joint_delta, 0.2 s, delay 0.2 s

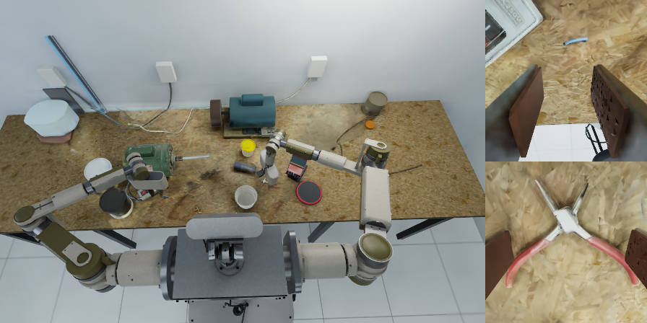R joints -18 70 -78 74 81 -46, 461 -162 26, 0 0 -100, 96 26 0, 83. L joints 13 32 -117 -83 86 -56, 376 368 93, -8 0 -100, -6 -100 0, 34. Camera -100 -39 1272, 47 0 -88, -3 -100 -2

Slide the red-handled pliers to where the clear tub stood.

R497503505498498498501 L500500500500500500501
